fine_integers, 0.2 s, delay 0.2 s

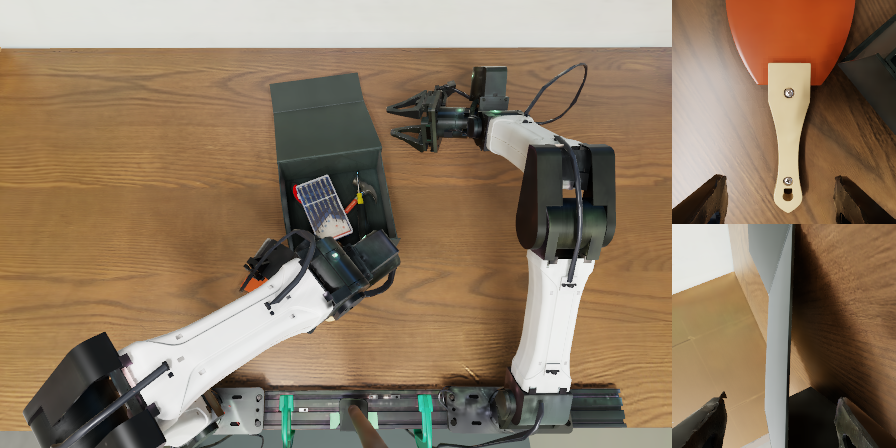R 534 -88 61, 23 92 -32, -38 -21 -90, 51. L 182 87 104, 17 25 -95, 83 -56 0, 45. Camera 64 34 789, 33 0 -94, 0 -100 0
53369,-8794,6146,-18183,5315,514,5123,18179,8656,10425,-26212,-14001,-4050,4502

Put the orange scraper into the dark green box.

53307,-5721,4854,-17843,5698,1351,3578,17796,7311,10452,-26194,-13952,-4018,4520
